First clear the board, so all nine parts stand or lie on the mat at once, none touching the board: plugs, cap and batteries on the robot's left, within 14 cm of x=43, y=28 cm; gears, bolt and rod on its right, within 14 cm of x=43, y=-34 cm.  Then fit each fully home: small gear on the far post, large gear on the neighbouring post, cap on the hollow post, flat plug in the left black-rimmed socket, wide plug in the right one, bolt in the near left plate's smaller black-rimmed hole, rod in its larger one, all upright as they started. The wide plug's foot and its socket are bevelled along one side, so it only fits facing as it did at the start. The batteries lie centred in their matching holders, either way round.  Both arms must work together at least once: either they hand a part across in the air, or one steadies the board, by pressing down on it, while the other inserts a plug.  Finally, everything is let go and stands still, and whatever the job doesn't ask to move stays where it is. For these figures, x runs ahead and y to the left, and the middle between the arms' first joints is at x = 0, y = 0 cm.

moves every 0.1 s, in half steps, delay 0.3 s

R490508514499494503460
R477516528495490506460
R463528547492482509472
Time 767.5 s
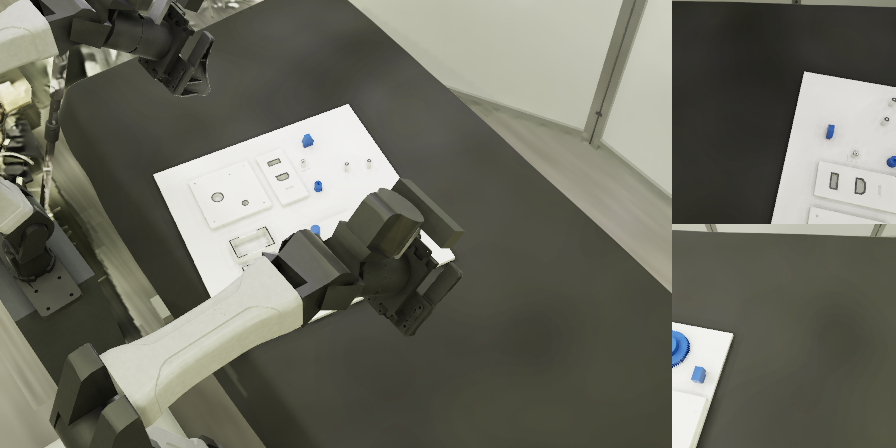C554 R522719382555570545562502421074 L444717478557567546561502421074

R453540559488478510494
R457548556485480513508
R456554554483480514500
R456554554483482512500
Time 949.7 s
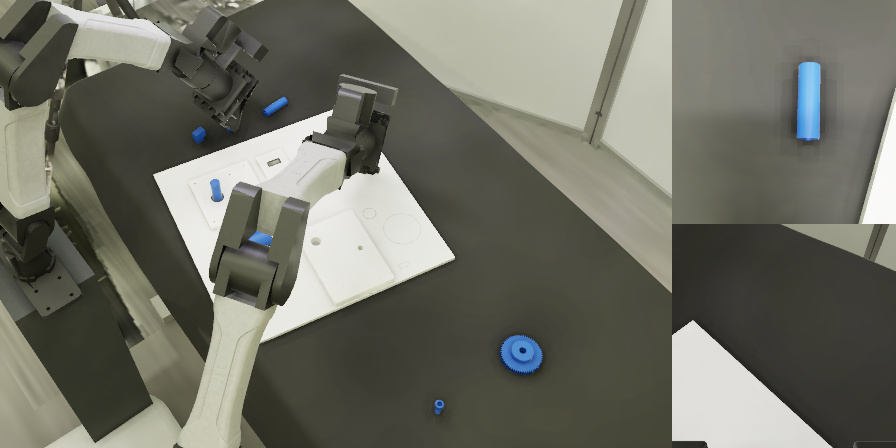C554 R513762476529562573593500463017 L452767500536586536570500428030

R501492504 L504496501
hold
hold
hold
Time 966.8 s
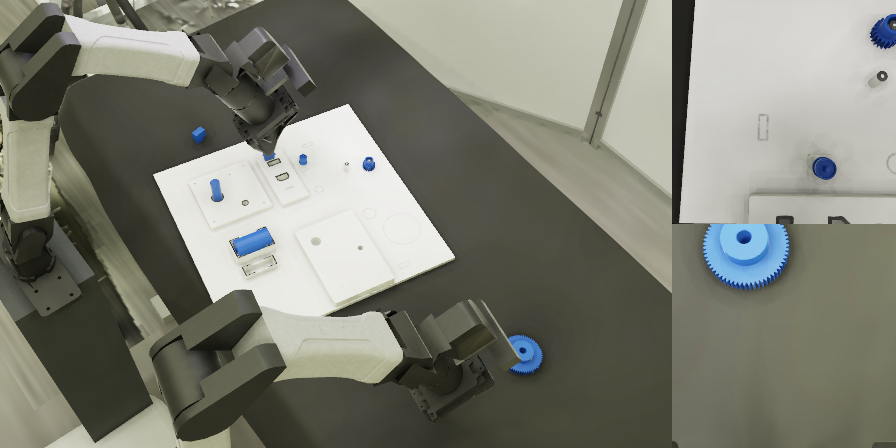C554 R536766364543588519541500409028 L471760477543588522544501410007

R505498503
R505496503
R505496503
R505496503
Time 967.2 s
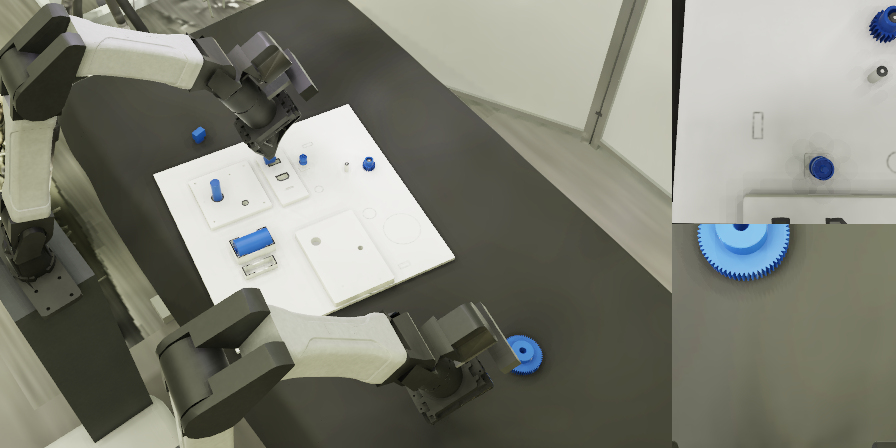C554 R535768364541589519541500409028 L471761477542588521544501410007

R505496503
R505496503
R505496503
R503496501
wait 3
L500502500
L498506501501502502494
L497510499
L495514497497502505494
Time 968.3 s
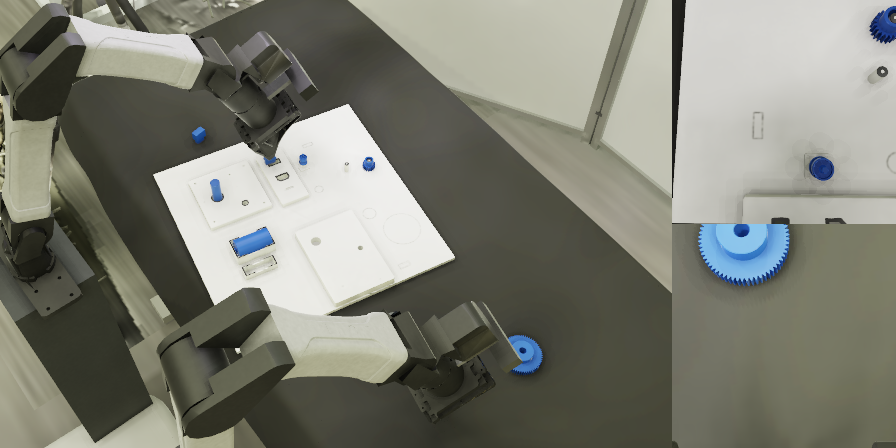C554 R536767364542589519541500409028 L471761477543588521544501410007

L495514497
L496510499
L496504499
L496504499
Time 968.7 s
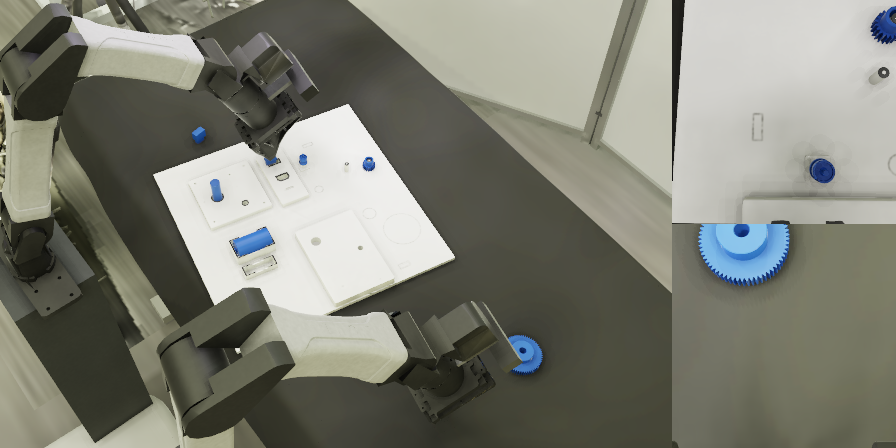C554 R536767364542589519541500409028 L471762477542588521544501410007

L496504501
L496504501
L496504501
L498504501
L496504501
L496504499
L497504499
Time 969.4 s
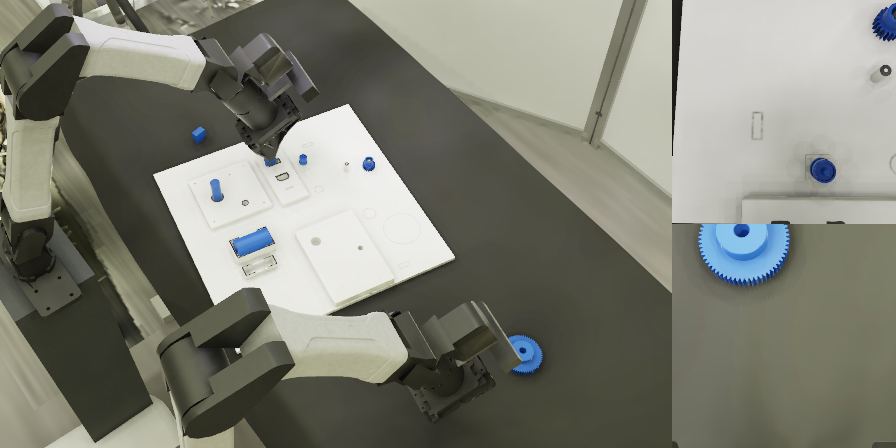C554 R536767364542589519541500409028 L471763477542588521544501410007

L497504499
L497504499
R500500500500500500471 L498504501
R500500500500500500471 L501504502500498500494
R500500500499500498486 L503504501
R500500500500500500491 L505504503501500497494
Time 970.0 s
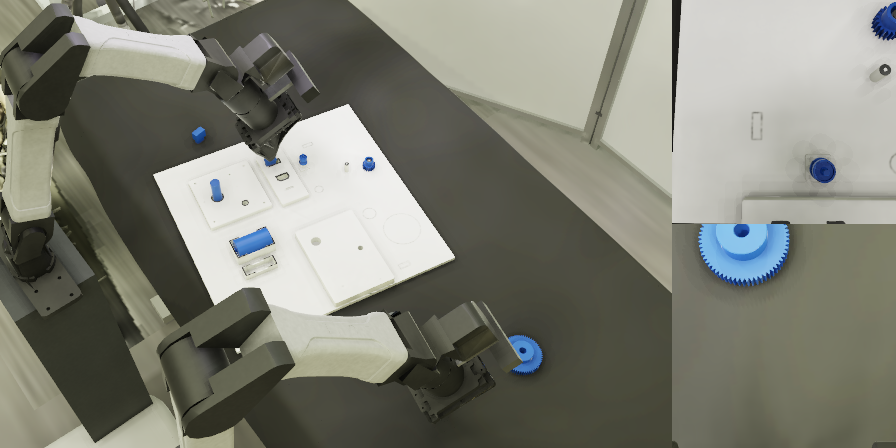C554 R536767364542589519541500409021 L471763477542588521543501410007

R500500500500500500491 L506504505
R500500500500500500491 L506504505
L507504502
L508504504501498496494
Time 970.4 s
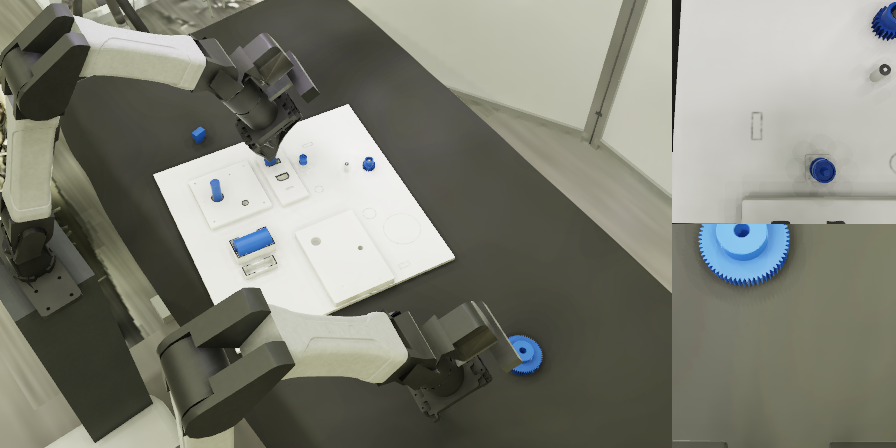C554 R536767364542589519541500409009 L472763477542588521543501410007

L510504505
L509504503
L507504502501500497494
L509504503
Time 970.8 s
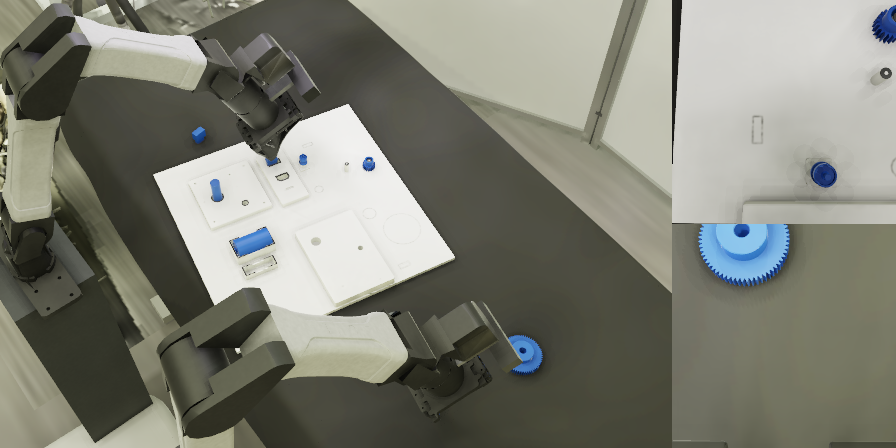C554 R536767364542589519541500409009 L472763477542588521543501410007

L508504504
L506504505
L505502503
L505492503
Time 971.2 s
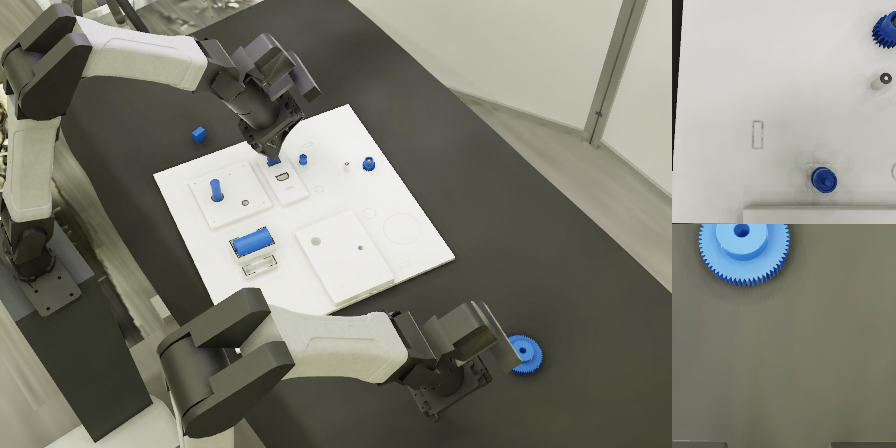C554 R536767364542589519541500409009 L473763478543588522543501410007

L504492501
L503492501
L500496500
hold
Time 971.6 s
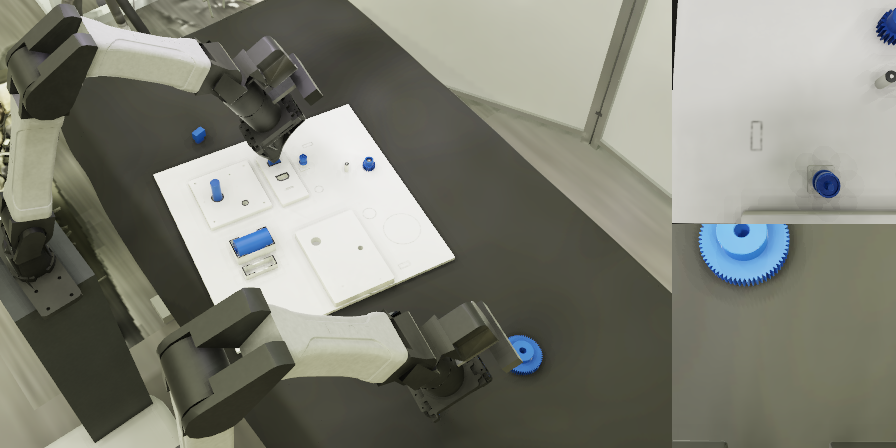C554 R536767364542589519541500409009 L473765478542588521543501410007

L499498498499498498494
L497500499
L497502499
L497504497498498501494
L496504495
L494506495
L494506495
L494506495
L494506495
L494506495
L494506495
L494506495
L495504497
L494504495
L496504495
L496504495
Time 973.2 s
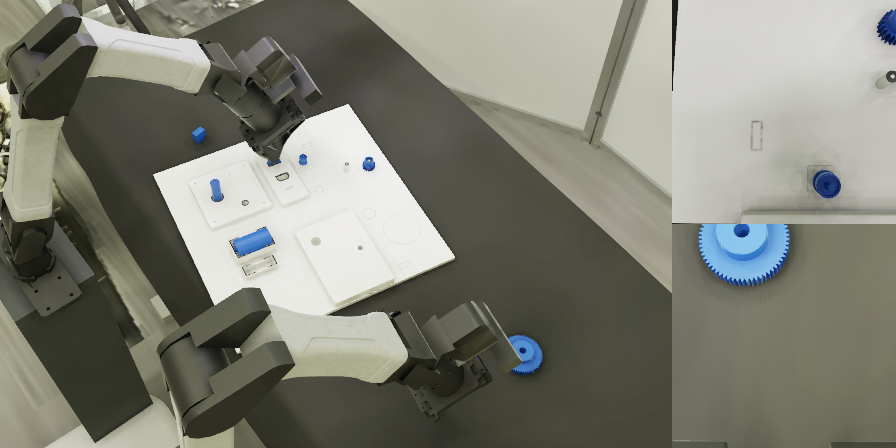C554 R536767364542589519541500409009 L473765478542588522543501410007

L495504497
L495504497
L495504497
L497504497
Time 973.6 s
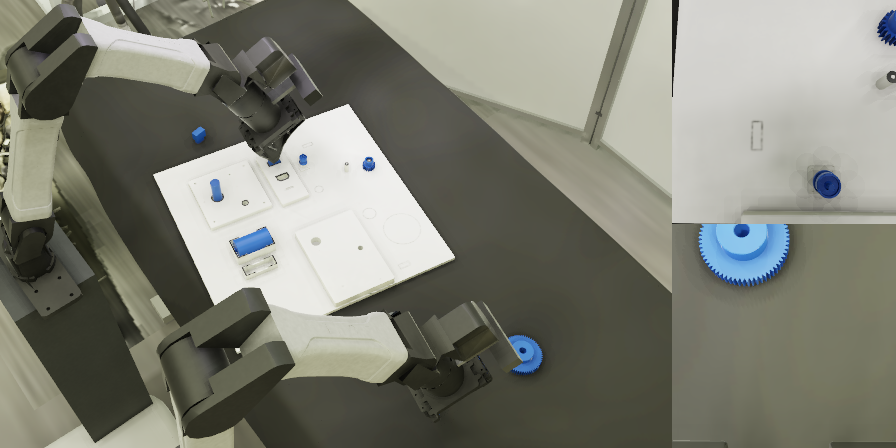C554 R536767364542589519541500409009 L473765478543588522544501410007

L497504497
L497502497
L497502497
L497502497
L497502497
L497502499
L497502499
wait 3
R503492501501500497491 L499496498
R503486503503500495491 L502490499501502497494
R506474505503500491491 L503490501
R508464504505500488491 L501492502
R508440504505500488491 L502490499501500497520
R505426503503500491491 L502490499501502497520
R494414514502496493491 L503484501501502497517
R486408528502492493491 L512474511506500494500
R479414534503490495491 L512470511508500493500
R464440551503482495491 L514464510508500491500
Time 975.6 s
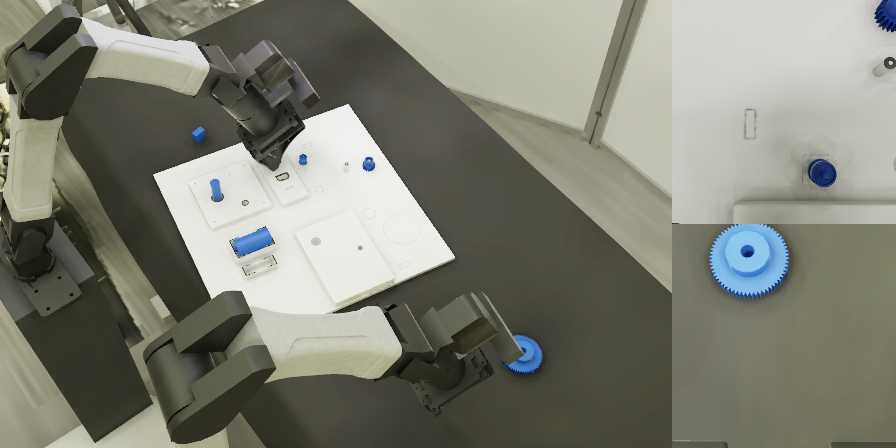C554 R536760364544588520541500409009 L472766476542589519543499410028

R453462563501480496491 L514458512509500489500
R437480568500476500491 L515454514509500489500
R456486547500486500491 L517454514509500489500
R459484544501486497491 L519446515510500486500
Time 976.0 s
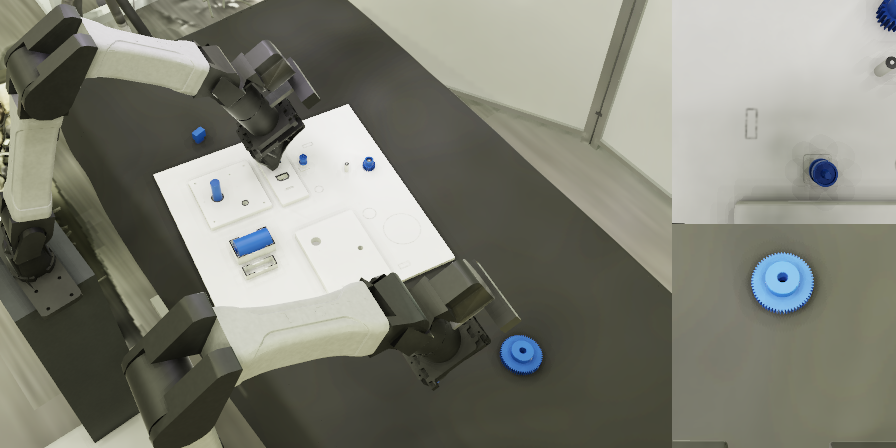C554 R533749369544587523547500412009 L471766476541589520544500410026

R453484550501484497491 L522440516512500484500
R441484565500478500491 L522434516514500483500
R454486548500486500491 L522440516512500484500
R458488547501486497491 L512434513510500486500
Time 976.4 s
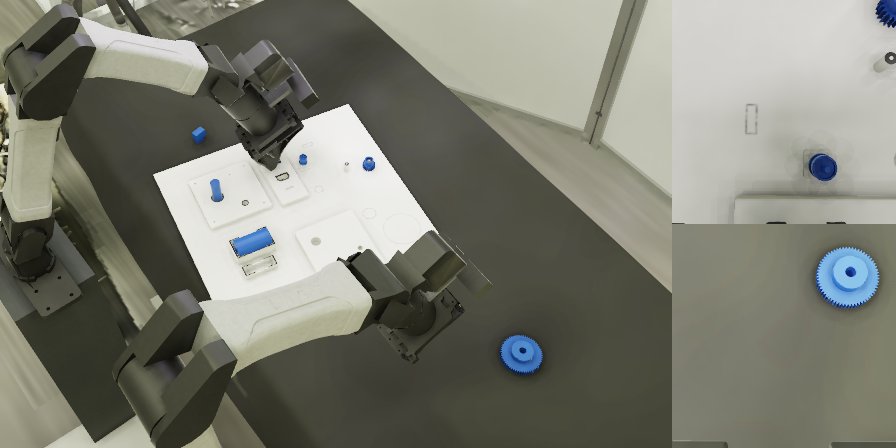C554 R525749378539588527557500418009 L471765476541589520544500410026

R453492550499486498491 L506428511509500489500
R440492563498480501491 L506416511509500489500
R456492547500486500491 L516420516512500486500
R460498546498486501491 L515426548511492488500
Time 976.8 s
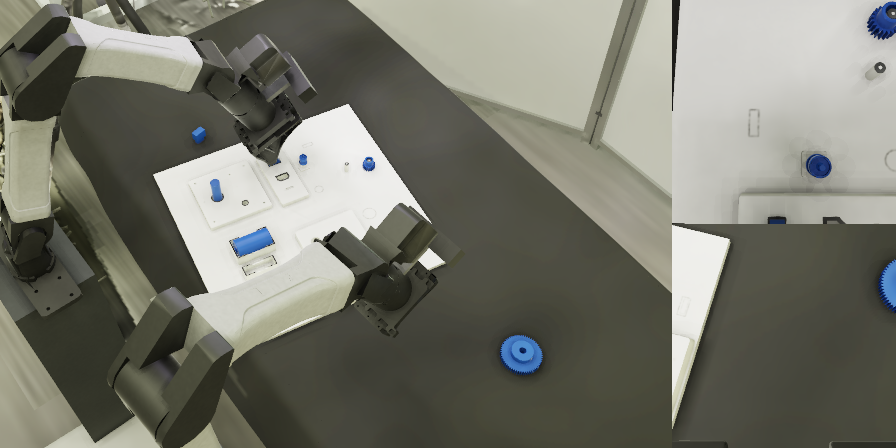C554 R517748387536588532566500425009 L470762476543588520544500410026

R452506549496484501491 L509430577508484493500
R440508563495480504491 L505432603507476496500
R453508544495486504491 L517448587508482493500
R457508545495486504491 L509470583506482498500
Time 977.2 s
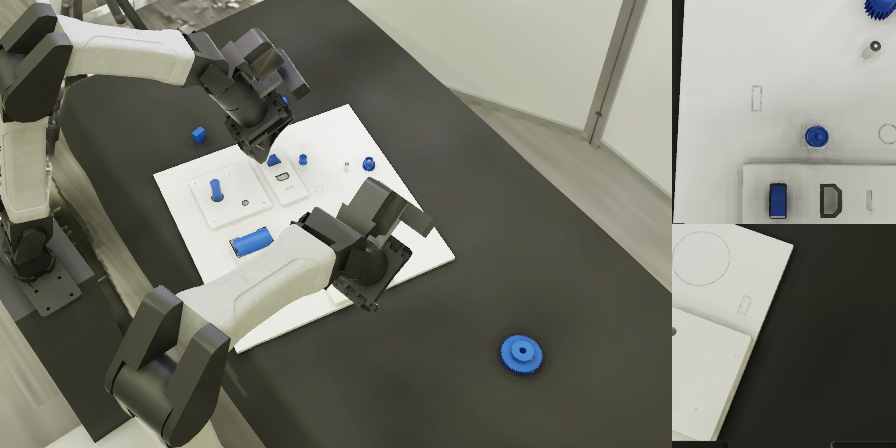C554 R510746396533587536574500432009 L466758475539590519545500411026

R450508549494484502491 L500478586501478504500
R438508563494478502491 L498476601502474506500
R453510544494486502491 L505472589506480500500
R454510542494486502491 L509488577508484498500
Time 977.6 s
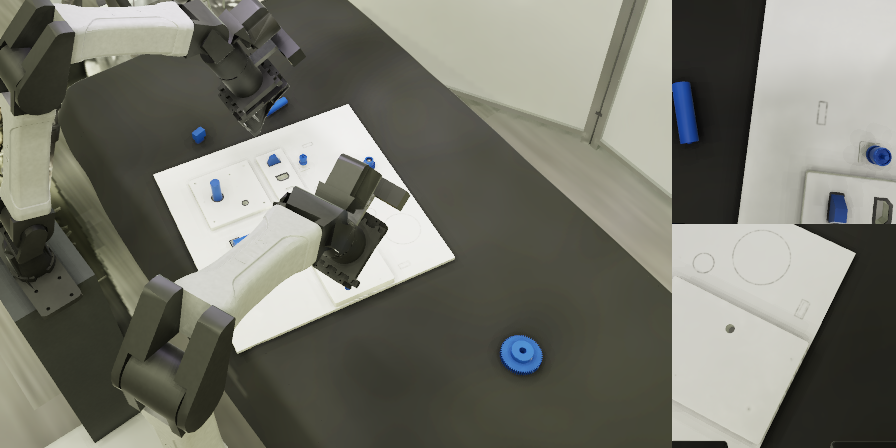C554 R503746404528588539581501441009 L463754486533592521554499416026

R450508547494484502491 L509504568506486498500
R440508561494478502491 L506520572504484501500
R453510544494484502491 L505512561506488500500
R452510542494484502491 L509506549510492497500
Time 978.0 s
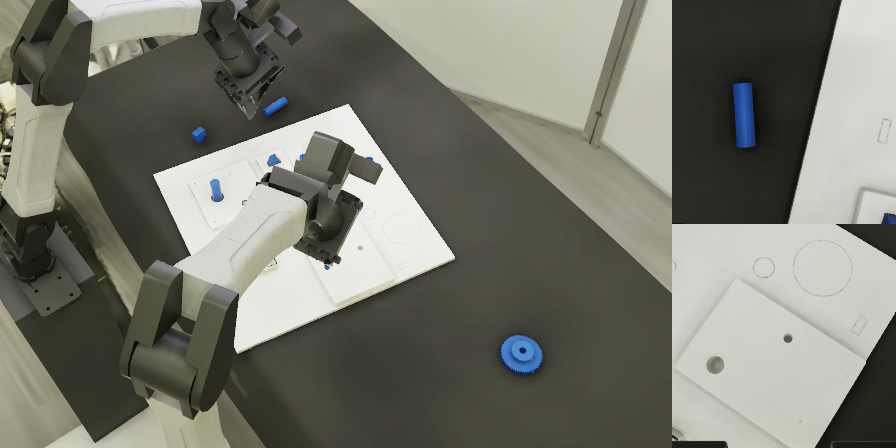C554 R495746413523589540587500450009 L461755495527594520563499422026

R448510548492482502491 L520500538513496494500
R436510562492476502491 L523504535513498494500
R449512543494482502491 L517506528511498494500
R450512541494482502491 L512506524508498498500
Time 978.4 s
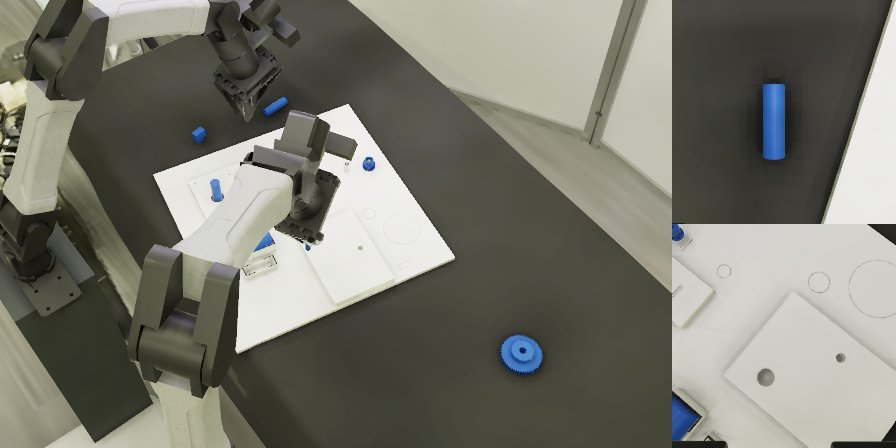C554 R488745422518589541591500459009 L459760500523596518567498426026

R445510547494480502491 L509502520508498500500
R434510563494474502491 L509500520508498500500
R446514542494478502491 L509498520508500500500
R448516542492478500491 L509498520508500500500
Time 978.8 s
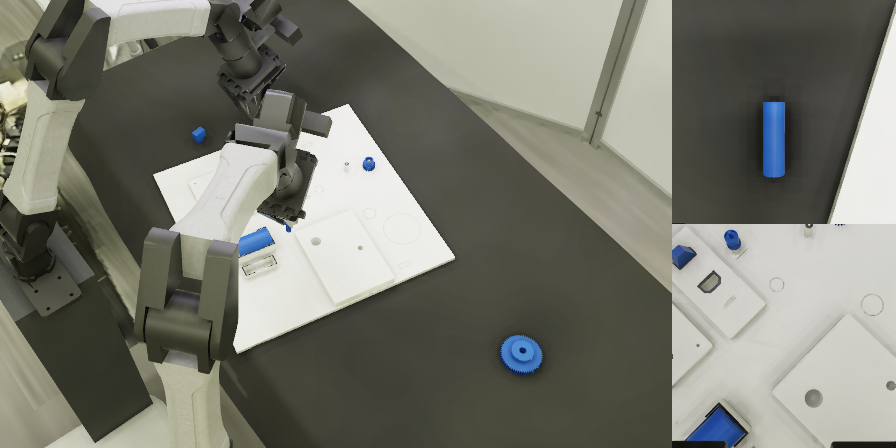C554 R480745430514590542595500468009 L460761501525595520567498426026

R445514547492476500491 L508498518506500500500
R437514560494472500491 L509494514
R444516543494476502491 L508490512
R453532531494480502491 L510484512505500496500
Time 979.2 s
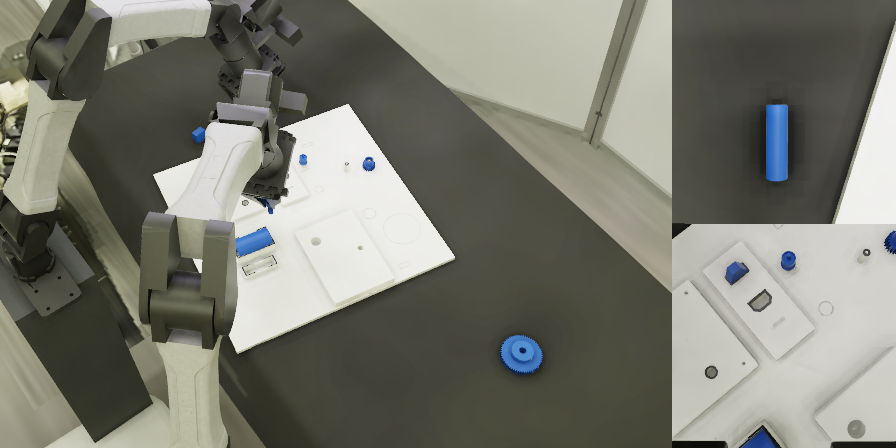C554 R473745439511590541597499477009 L460762502524595521567499426026

R463540522494482502491 L509484510505500494500
R465548522492484502491 L508490506
R465546522494484502491 L503494501
R467538521496486501491 L502494499
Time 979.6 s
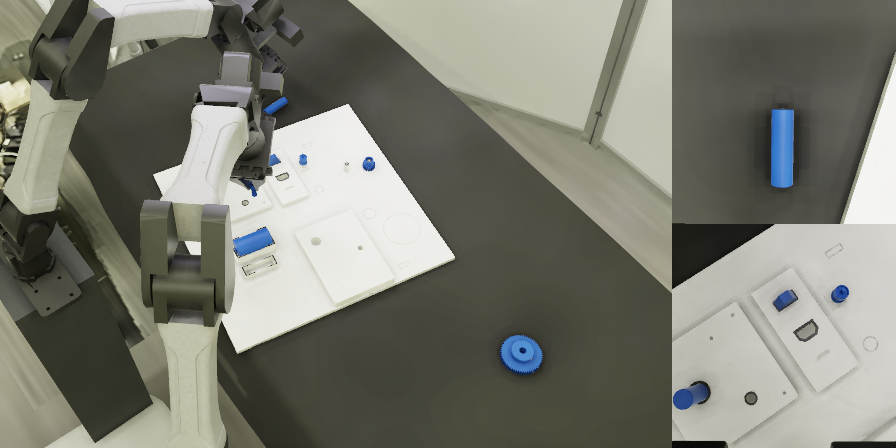C554 R466746446507591542599499486009 L461762503524594523568501426026

R473526515498488501491 L502494499
R478524511498492501491 L502494499
R482526508499492503491 L502494499
R483532507499494503491 L502494499
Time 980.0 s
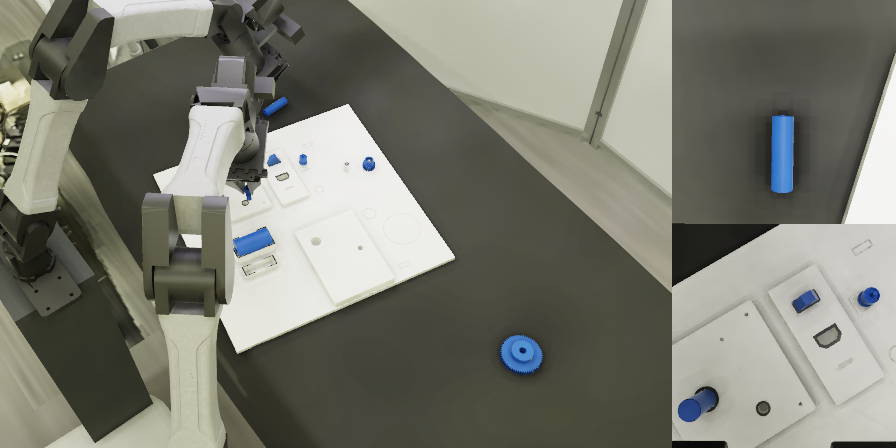C554 R464751448505592540600499491009 L461762504525594523568501426026

R484538501496494501491 L502494499
R484546495492494502491 L500494500
R484550488490494501491 L500494500
R483550485488494502491 L500496500
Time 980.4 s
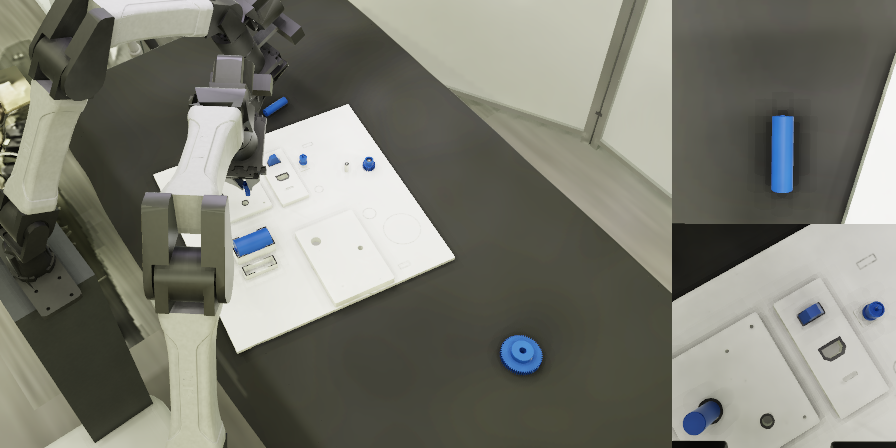C554 R463751451505590543600499492009 L461762504525594523568501426026

R482550483488494502491 L500496500
R482546483488494502491 L500496500
R482544483488494502491 L498496501
R482542483488494502491 L498496501
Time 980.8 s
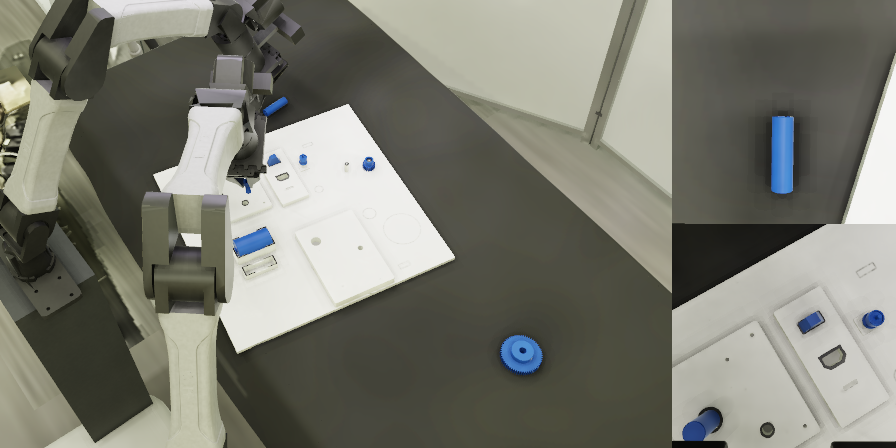C554 R463751452505590544600499492009 L461762504525594524568501426026

R485536486490494501491 L500496500
R489524491494496502491 L498496501
R497508497 L498496501
hold
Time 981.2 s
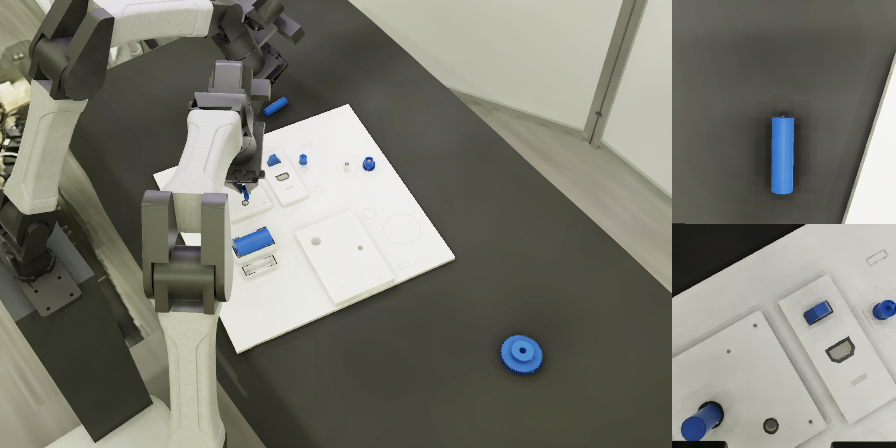C554 R462755450504591541600499493009 L461762504525594524568501426026

R501496502
R501496502
R503496501
R503496501
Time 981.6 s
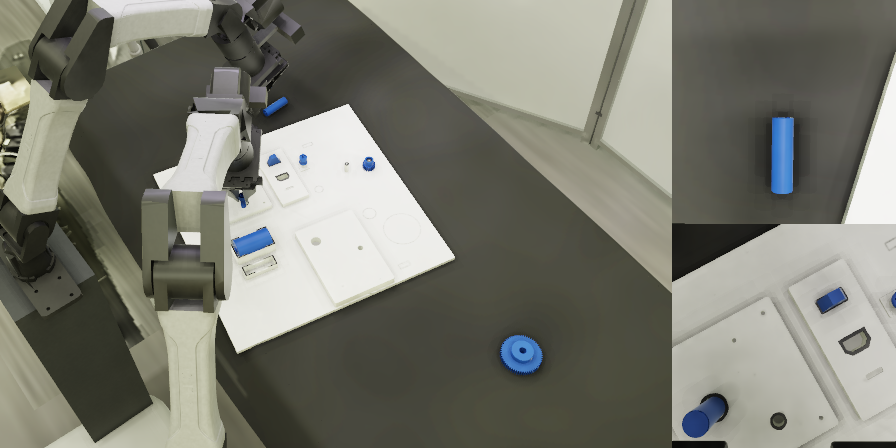C554 R461757449503592539600499495009 L461762504525594524568501426026

R503496501
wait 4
R500498515 L511502509
R498500528 L524502522
R497508530 L541506537
R499514523 L547524544
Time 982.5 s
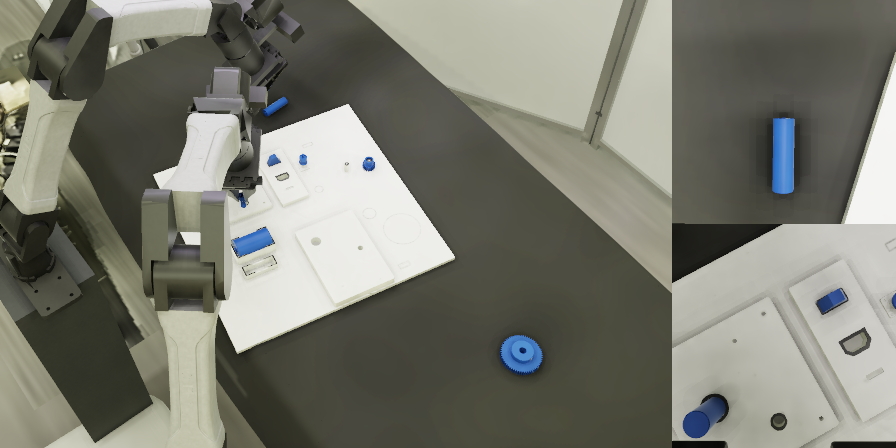C554 R461757450503592539600500495009 L461761504525594524568501427026

R497514516 L538546534492502509500
R497506518 L521554519491502511500
R497504518 L515556514494500508500
R497504518 L512556511495500506500
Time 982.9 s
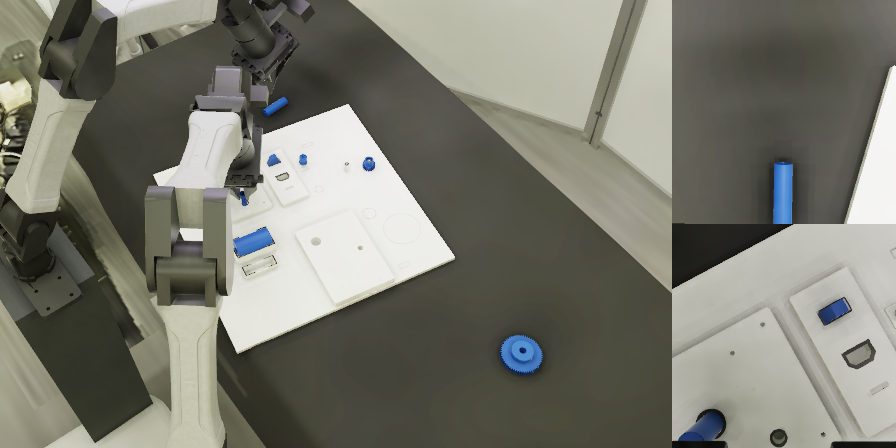C554 R461760452503592538600499495009 L468756510528592527568501427026

R498506513 L511558509494500506500
R497510509 L513560508494500506500
R497512505 L508554506494500506500
R496512501 L505554503495500506500
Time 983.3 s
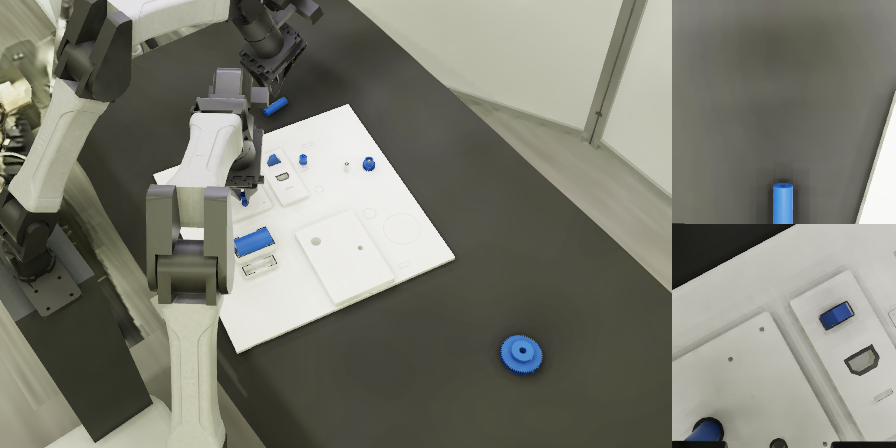C554 R461761453503592539600500495009 L470759512527593526568501426026

R496512501 L505552503495500506500
R496512501 L503558501495502506500
R496512501 L499564496492502507500
R496510501 L496564493492500509500
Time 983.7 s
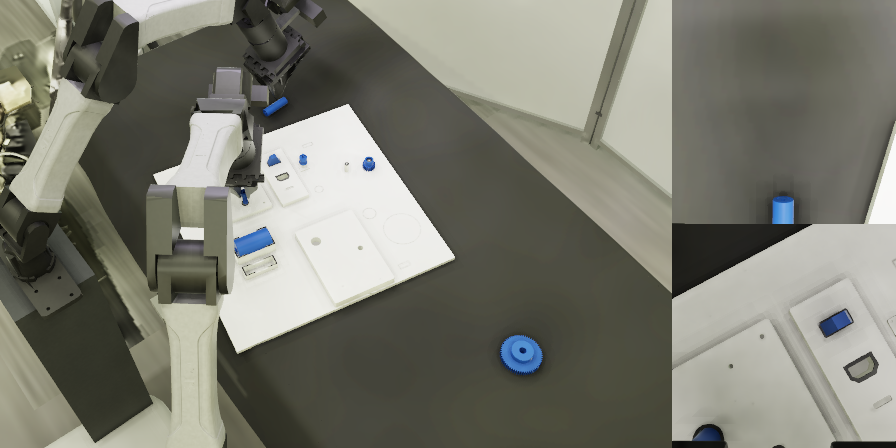C554 R461761454503591541600500495009 L472761514527593526568501426026

R496508501 L491564490490500509500
L491564490491500511500
R499498503 L488566487489500512500
R499496503 L488566487489500512500
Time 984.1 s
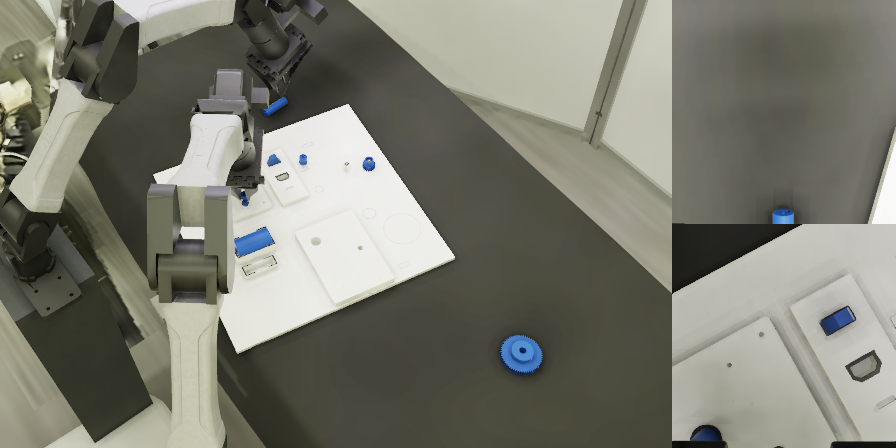C554 R461762454503592539600500495009 L473761515529591528568501426026

R501496502 L489564487489500512500
R501496502 L489558487490502509500
R501496502 L493538492494502506500
R501496502 L499512496
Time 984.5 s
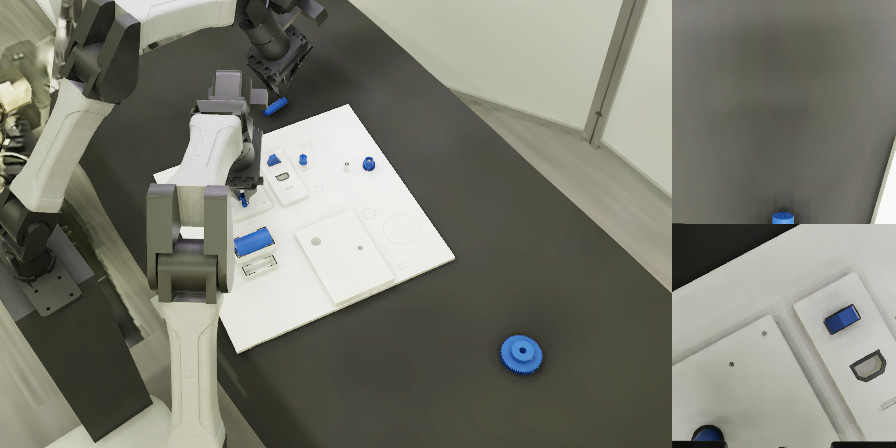C554 R461763454502592539600500495009 L473763515528592527568501426026

L503494501
R501496502 L503492503
L503492503
L503492503
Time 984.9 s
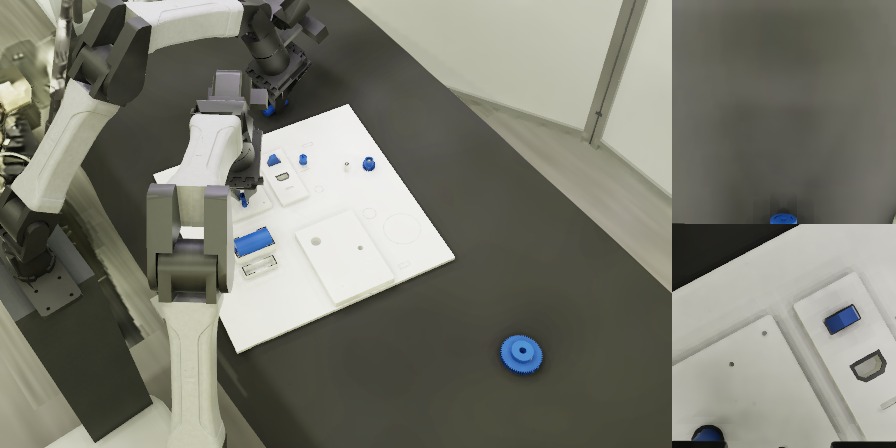C554 R461763454502592539600500495009 L471770513524594523568501426026

L503492503
L503492503
L503492503
L504492501
L504492501
L503492501
L503492503
L503492501
R500504500 L503492501
R500508500498500501491 L503492501
R499512498 L503494501
R499516498 L503494501
R501520496496500499491 L503494501
R500524494494500500491 L503494501
R500524492494500500491 L503494501
R500520494494500500491 L503494501
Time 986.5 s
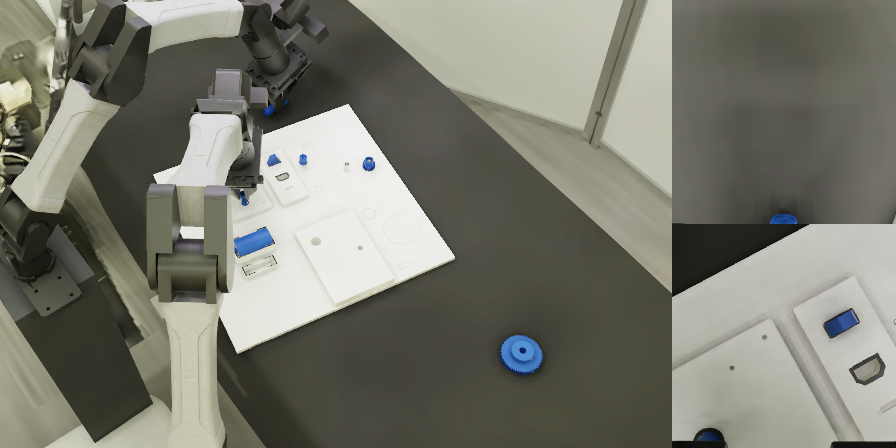C554 R461762454502592540600500495009 L471770513524594523567501426026

R500516494 L503494501500500500475
R500516494 L503494501500500500475
R500516492 L503496501500500500488
R500516492 L497504497498500501489
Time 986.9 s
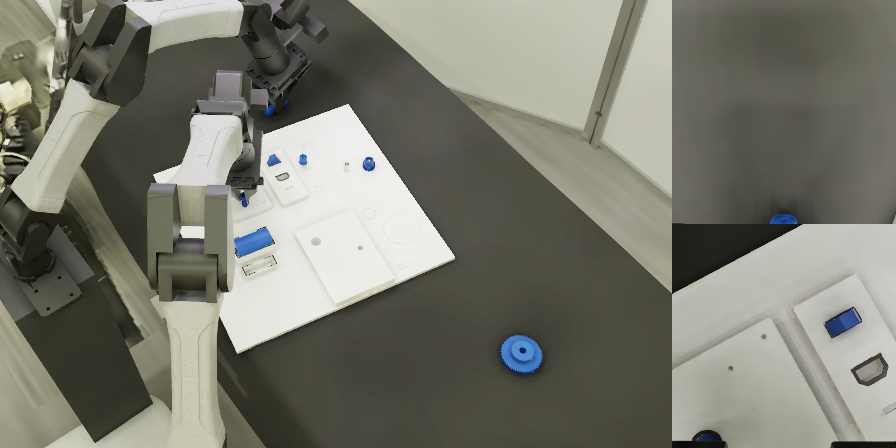C554 R461763454502592539600500495009 L471770513524594523567501426019

R500516494 L496506495499500503489
R500514494 L496506495
R500514494 L496506495
R500514494 L497506497
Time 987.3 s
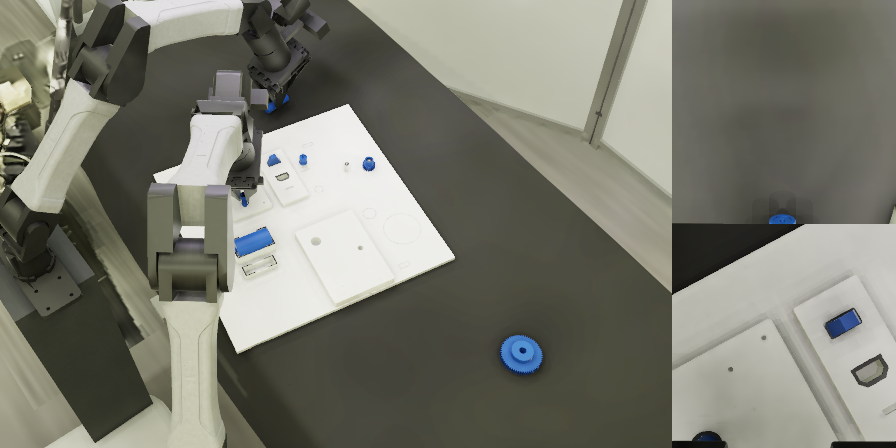C554 R461763455502592539600500495009 L472768514525594524567501426012

R500514494 L497506497
R499514496 L497504497
R499512498498500501491 L495504497
R500512500 L496504499
R501512502500500500491 L497504499
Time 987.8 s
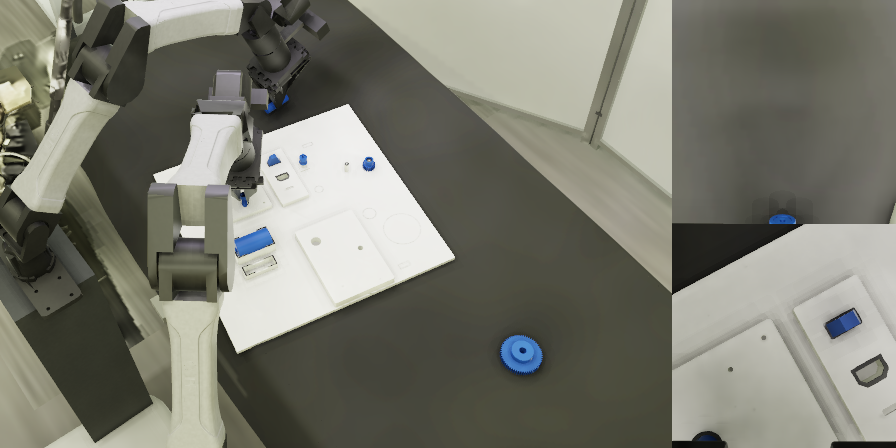C554 R461763455502592539600500495009 L472768514525594524567501426012

R501512504 L497504497
R499512504 L497504499
R500510506502500499491 L496504499
R500510506 L497504499
R500510508504500499491 L497504497
R500510508 L497504499
R500510506
R499506503503500501490
R499494504
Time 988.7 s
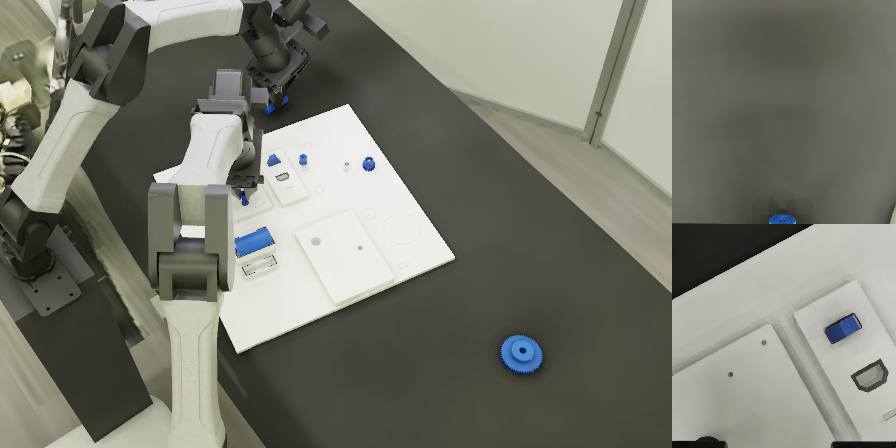C554 R461764456502592540600500495009 L471769514525594524567501426012

R499494504
R501494504
R501494504
R501494504
R501494504
R501496504
R501498504
R501500502
R501500502502500499490
R502502499
hold
R501504497500500500490
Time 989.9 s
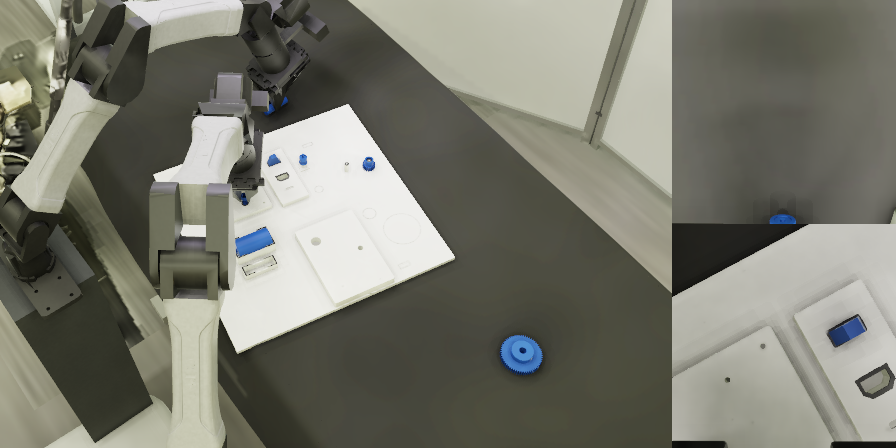C554 R461766456502592540600500495009 L471769514525594524567501426012

R501504497
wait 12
R502498499
R500494500502500499490
R500492500502500499518
R500492500502500499518
R501486502504500499517
R501480502
R501468502506500500500 L503492501
R499460504508500500500 L503486501501500497490
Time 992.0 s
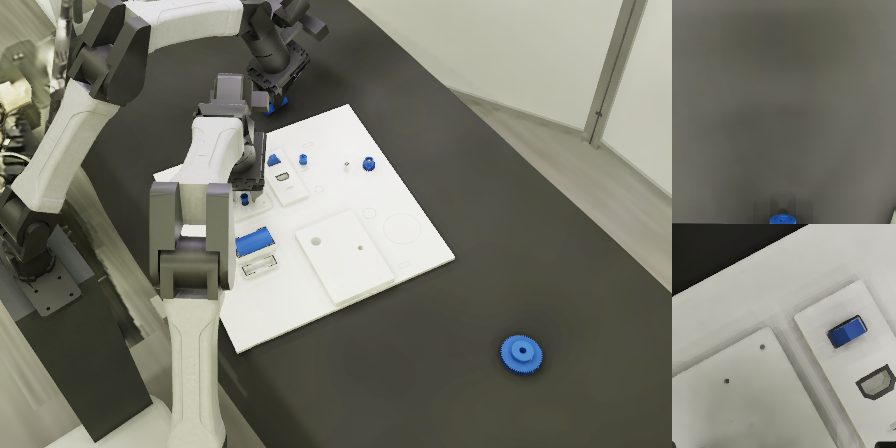C554 R461766456503592540600500495029 L471769514525594524567501426012

R500448506513500500500 L506474505505500494490
R500438506515500500500 L506462506506500492490
R499414498513500500500 L506440505506500492490
R499386490513500500500 L506416505508500491490
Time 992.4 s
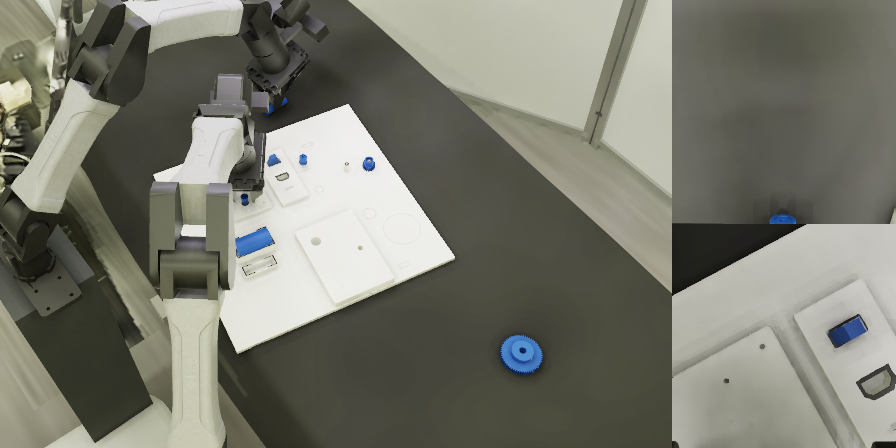C554 R461766456503592540600500495028 L471769513524594523567501426012

R525360473518508498500 L505380496510500491490
R552336471529516497500 L510348493513502488490
R545354477527514498521 L512372498512500486490
R561394466522520497521 L512402479512502486490
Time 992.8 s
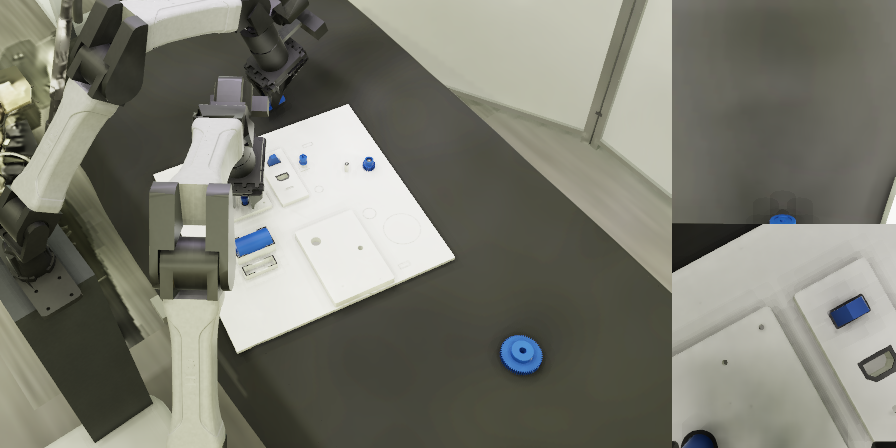C554 R461766453502593536600500495028 L470766512523595522567501426012

R567438452516522497511 L505438448506504492490
R574460437512524498500 L496460422500506500490
R565450452513520496500 L498476434
R566438458517522495500 L494484435498504501490
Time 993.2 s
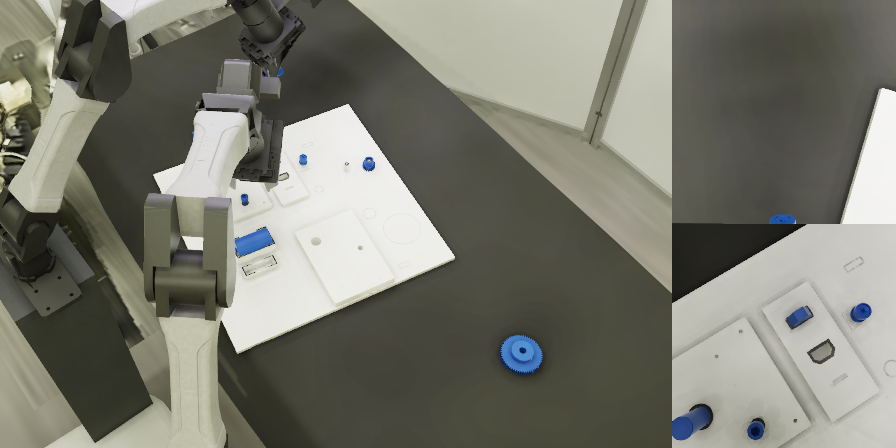C554 R466752449505589545599500488051 L470749511528592527567501426012

R566432458521522493500 L486492429499502503490
R575436445521526493500 L482492417499504503490
R565440454517522493500 L490488436
R565442454517522493500 L492488435500502500490
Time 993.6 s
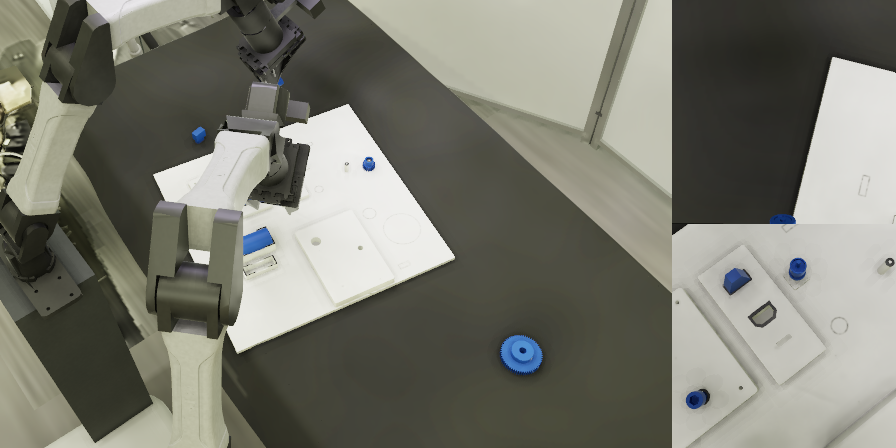C554 R475754441509589544598501478050 L470746500529593524563500423012

R565446454517522493500 L489490432500502500490
R576448442517526493500 L482494417499502503490
R563444455516522491500 L490494434
R561444455516520491500 L490492436498502501490
